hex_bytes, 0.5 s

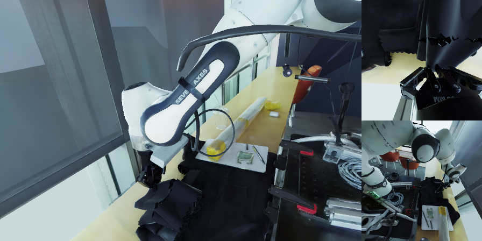R -123 437 448, 2 100 -3, -47 -2 -88, 21. Camera 515, -4 41 91, 100 9 0

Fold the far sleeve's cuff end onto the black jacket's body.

8028108047F68067E37BA
